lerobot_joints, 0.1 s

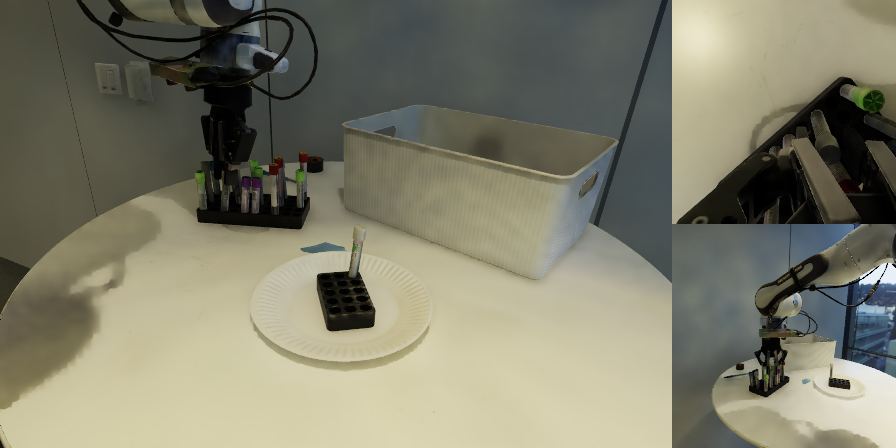R joints 4 5 4 -114 2 112 33, 535 85 85, -13 4 -99, 44 90 -2, 30. Camera -57 -355 346, 83 34 -44, 39 -92 3
{"j1.pos": 4.2, "j2.pos": 4.6, "j3.pos": 3.7, "j4.pos": -113.7, "j5.pos": 2.2, "j6.pos": 112.2, "j7.pos": 32.9, "grip.pos": 35}

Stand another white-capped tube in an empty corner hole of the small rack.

{"j1.pos": 4.2, "j2.pos": 5.1, "j3.pos": 3.7, "j4.pos": -113.1, "j5.pos": 2.2, "j6.pos": 112.1, "j7.pos": 32.8, "grip.pos": 34}
